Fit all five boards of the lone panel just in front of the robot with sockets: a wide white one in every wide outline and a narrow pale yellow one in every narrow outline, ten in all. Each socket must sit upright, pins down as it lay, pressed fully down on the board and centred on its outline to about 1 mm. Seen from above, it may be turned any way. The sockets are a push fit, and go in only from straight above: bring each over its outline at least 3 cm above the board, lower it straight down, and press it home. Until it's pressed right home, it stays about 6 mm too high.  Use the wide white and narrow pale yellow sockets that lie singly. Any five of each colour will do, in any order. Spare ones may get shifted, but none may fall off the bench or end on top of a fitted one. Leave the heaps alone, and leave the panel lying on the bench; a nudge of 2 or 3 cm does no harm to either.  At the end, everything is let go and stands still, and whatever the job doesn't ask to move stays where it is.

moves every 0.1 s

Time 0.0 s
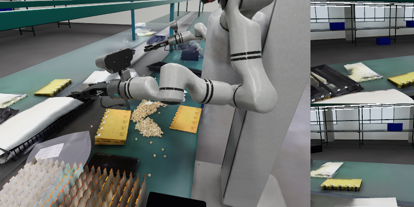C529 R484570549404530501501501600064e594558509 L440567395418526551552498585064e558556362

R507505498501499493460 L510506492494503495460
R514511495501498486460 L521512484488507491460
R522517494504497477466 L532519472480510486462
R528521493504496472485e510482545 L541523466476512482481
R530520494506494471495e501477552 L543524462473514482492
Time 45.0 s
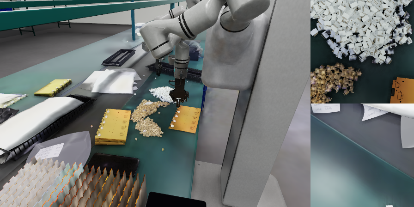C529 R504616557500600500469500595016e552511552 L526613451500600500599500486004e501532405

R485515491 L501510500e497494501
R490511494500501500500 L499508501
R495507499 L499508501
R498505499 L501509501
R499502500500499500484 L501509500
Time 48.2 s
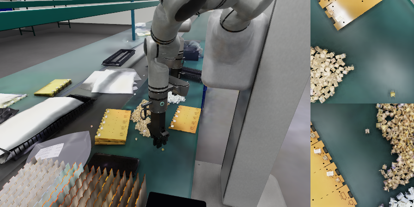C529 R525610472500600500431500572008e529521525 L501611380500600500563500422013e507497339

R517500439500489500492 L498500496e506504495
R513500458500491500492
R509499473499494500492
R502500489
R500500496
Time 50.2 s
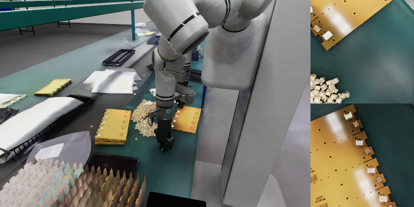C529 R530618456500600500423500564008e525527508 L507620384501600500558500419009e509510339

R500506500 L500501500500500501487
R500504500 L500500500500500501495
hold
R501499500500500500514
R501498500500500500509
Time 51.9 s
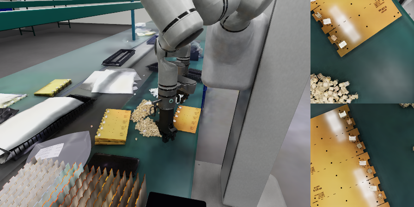C529 R529612462500600499423501563016e526522515 L509612389500600500566500425004e506510343

R485488558 L514488550500485500496
R483492567 L518492560501485500496
R484495568 L518496560501484500496e485544559
R485497569501503500500 L519498561501484500496e492542563
R485497568501503500500e539485543 L520500561501483500496
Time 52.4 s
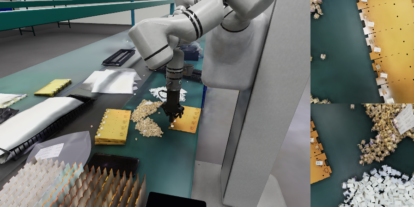C529 R521608494500600499422500562016e538511541 L516610418500600499588500452004e498528369

R485497566501503500500e538488534 L520500561501484500496
R489499563501503499500 L520499560501484499496
R492499545501503499500 L521499558501484499496
R495499528500503500500 L520499555501484500496
R498500511 L515499539501490500496
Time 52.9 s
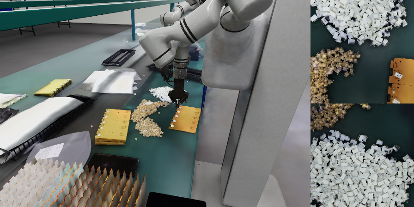C529 R515607516500600500423500564016e550506552 L525610446500600500598500482004e502536398

R501501506 L510499524500495500496
L504500510e499494512
L502500504e496493504
hold
hold
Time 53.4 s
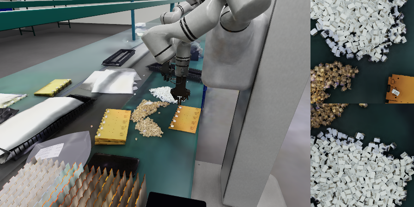C529 R516607517500600500423500564016e550506552 L527610450500600500599500486004e504535405

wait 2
L503500514
L507500528
L511499530
L509499523e500484522
L505503512e495483513
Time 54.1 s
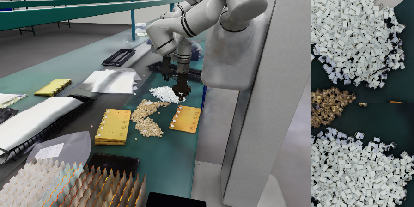C529 R516607517500600500424500564016e551506552 L530610460500600500599500486004e506532414

L500507504
L499510500
L500511500
L502511500e495492501
L502509500e494489503
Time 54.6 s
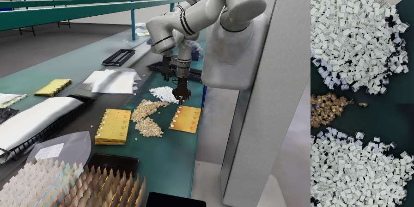C529 R516607517500600500424500564016e551506552 L530615460500600500599500486004e505529415

L498507501
L499509500
L500508500
L501507500e497493503
L502504500e496492503
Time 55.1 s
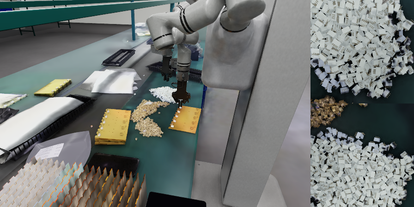C529 R516607517500600500424500564016e551506552 L530619460500600500599500486004e504527416

hold
L499498501501500500514
L499497501501500500509
L500493500500500500505
L501490500e495485505
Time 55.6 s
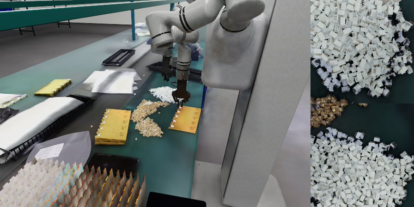C529 R516607517500600500424500564016e551506552 L530617460500600500599500486012e502525415

L495479491e486478496
L488470481
L479466464
L474465451
L469467444
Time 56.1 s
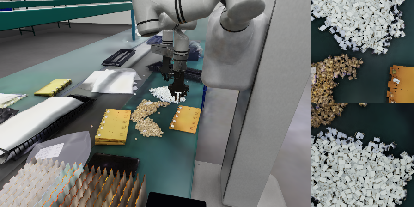C529 R516607517500600500424500564016e551506552 L523601444500600500599500484012e493514402

L469469443
L470472443
L471474445
L479482461e503487449
L487489476e505494467
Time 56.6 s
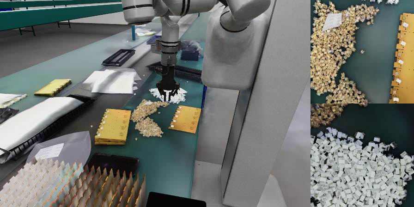C529 R516607517500600500424500564016e551506552 L510589420499600500599501485012e489503374

L496496489
L499499495
hold
hold
hold
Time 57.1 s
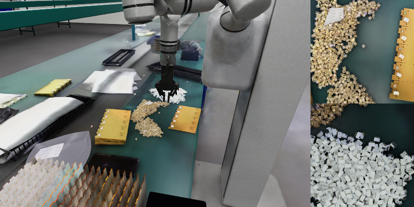C529 R516607517500600500424500564016e551506552 L510588418500600500599500486012e489503371

hold
hold
hold
hold
hold
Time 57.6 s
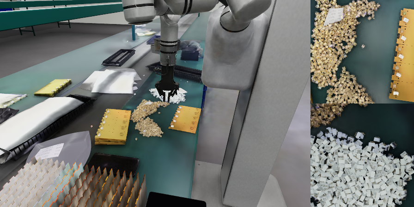C529 R516607517500600500424500564016e551506552 L510588418500600500599500486012e489503370

hold
hold
hold
hold
hold
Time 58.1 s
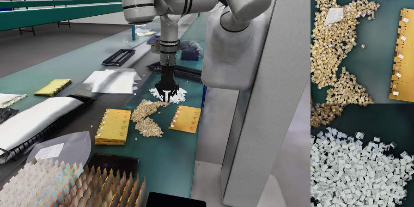C529 R516607517500600500424500564016e551506552 L510588418500600500599500486012e489503370

done
